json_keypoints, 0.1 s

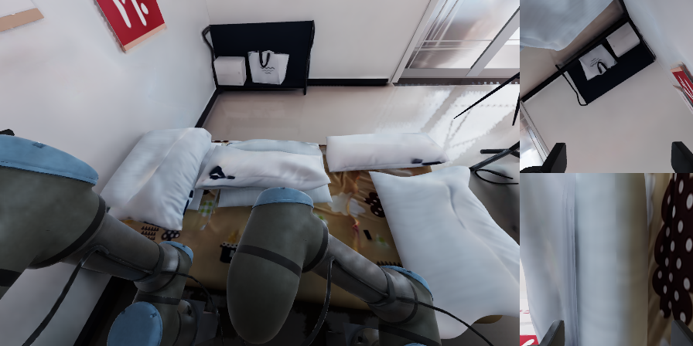R 469 22 90, 100 6 3, 3 0 -100, 87. L 378 720 599, 96 -17 -21, 26 82 51, 88. Camera 68 -3 907, 62 11 -78, 12 -99 -5
{"right": {"points": [349.2, 14.4, 86.7, 467.6, 21.5, 143.3, 470.3, 21.7, 36.2]}, "left": {"points": [262.9, 740.2, 624.5, 392.3, 763.8, 626.3, 364.4, 675.6, 571.3]}}

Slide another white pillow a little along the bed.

{"right": {"points": [347.6, 20.3, 85.7, 465.8, 29.3, 142.6, 468.7, 29.4, 35.1]}, "left": {"points": [262.7, 740.4, 624.6, 392.1, 763.9, 626.3, 364.1, 675.7, 571.3]}}
